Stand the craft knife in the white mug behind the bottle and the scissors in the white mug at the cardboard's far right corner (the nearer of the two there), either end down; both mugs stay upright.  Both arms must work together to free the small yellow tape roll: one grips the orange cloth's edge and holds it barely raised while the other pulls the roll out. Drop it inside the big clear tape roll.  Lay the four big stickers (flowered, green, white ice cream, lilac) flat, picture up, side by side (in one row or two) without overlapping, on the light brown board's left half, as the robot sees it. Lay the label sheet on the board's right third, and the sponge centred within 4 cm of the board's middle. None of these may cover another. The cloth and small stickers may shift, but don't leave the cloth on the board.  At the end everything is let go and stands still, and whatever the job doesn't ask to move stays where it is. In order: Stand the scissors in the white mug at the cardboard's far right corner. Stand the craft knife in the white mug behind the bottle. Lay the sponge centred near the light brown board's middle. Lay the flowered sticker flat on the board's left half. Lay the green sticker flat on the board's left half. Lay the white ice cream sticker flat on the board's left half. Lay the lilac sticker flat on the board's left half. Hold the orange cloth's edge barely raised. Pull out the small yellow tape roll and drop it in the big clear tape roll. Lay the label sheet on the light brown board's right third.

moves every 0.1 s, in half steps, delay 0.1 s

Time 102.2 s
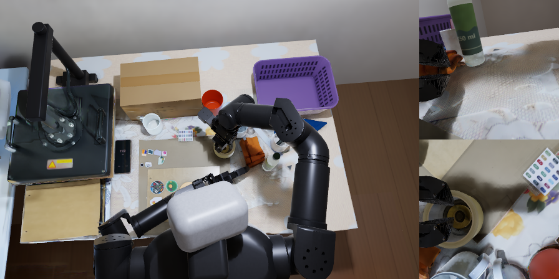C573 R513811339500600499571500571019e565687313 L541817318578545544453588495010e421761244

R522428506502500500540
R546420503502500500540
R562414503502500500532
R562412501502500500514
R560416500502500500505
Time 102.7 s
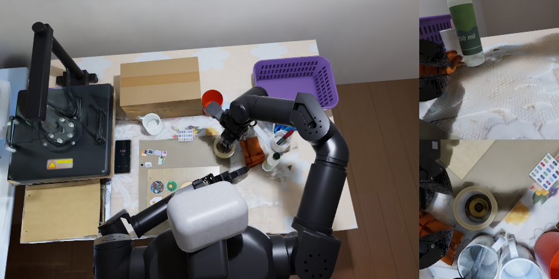C573 R524793338500600499571500571059e574677311 L541817318578545544453588495009e421761244

R558420500
R534452501
R512482505
hold
hold
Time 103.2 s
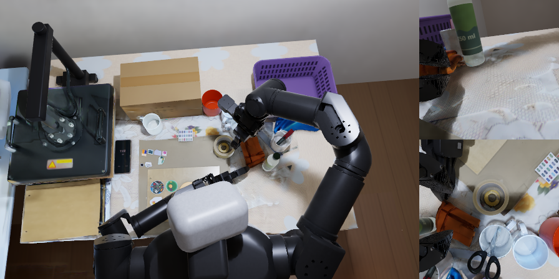C573 R532783338500600500571500571060e583670307 L541817318578545544453588495009e422761245

hold
L502506500499502510491
L502510500497504520491
L510496501499504512514
L514486501500502502511
L493488489500502500509
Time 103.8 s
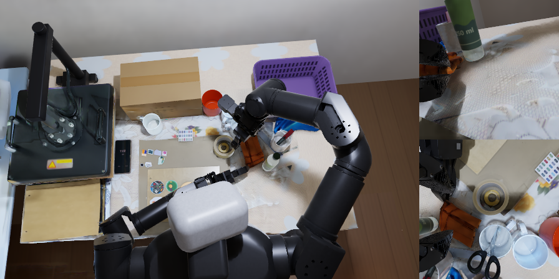C573 R532783338500600500571500571060e583670307 L541818318575552542445583495018e420760245

L473486480
L452484472499502508500
L444476468499502516500
L446462468498502526540
L446462468497504536540
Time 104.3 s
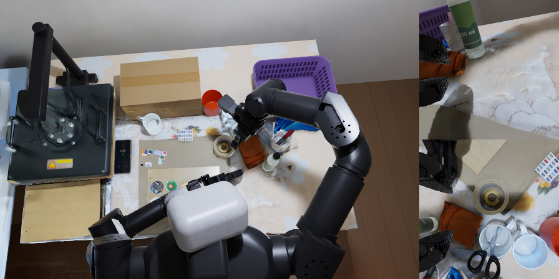C573 R532783338500600500571500571060e583670307 L530814312568561540435576494028e413758244

L454444471497504536540
L456430475497504536529
L458424475497506536518
L457424479499506536509
L477452490503504520500
